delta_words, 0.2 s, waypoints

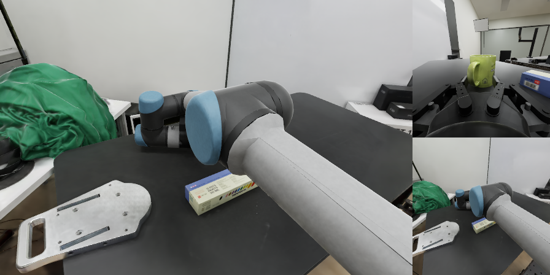R 79 436 669, 100 4 4, 4 0 -100, 60. Camera 475, 2 54 84, 100 -4 0

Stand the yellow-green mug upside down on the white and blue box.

R left 1 up 3 tipleft 1 close 30
